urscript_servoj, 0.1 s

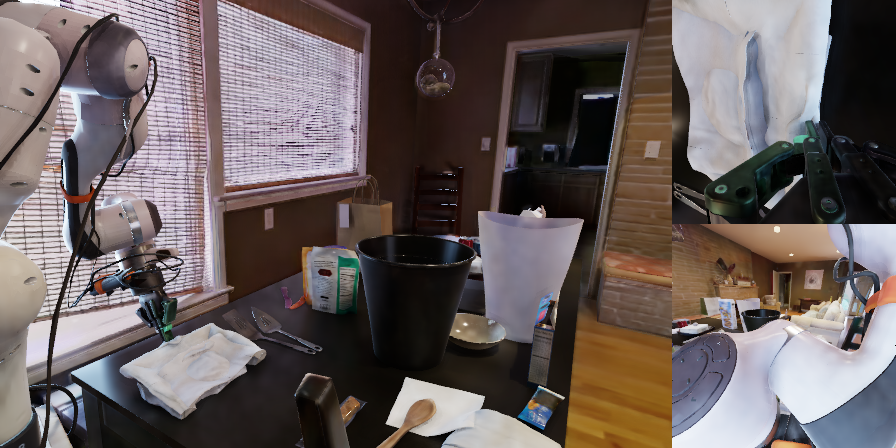R joints 17 20 30 -135 -42 132 64, 342 284 59, 11 -38 -92, -27 88 -39, 8. Camera -3 -599 521, 70 68 -21, 70 -72 2
servoj([0.2958, 0.3427, 0.5180, -2.3608, -0.7388, 2.3045, 1.1229])
rq_move(233)

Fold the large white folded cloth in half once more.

servoj([0.3096, 0.3423, 0.5110, -2.3558, -0.7419, 2.2714, 1.1260])
rq_move(254)
